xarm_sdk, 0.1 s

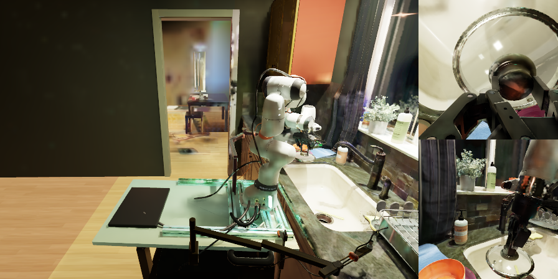R 324 368 118, 12 16 -98, -81 59 -1, 43. Camera -285 -1168 781, -4 93 -36, 100 5 0
arm.set_servo_cartesian([323.9, 368.2, 117.9, -179.5, 11.5, -125.7])
arm.set_gripper_position(411)

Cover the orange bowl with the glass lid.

arm.set_servo_cartesian([332.6, 459.0, 156.8, -180.5, 11.2, -110.4])
arm.set_gripper_position(32)
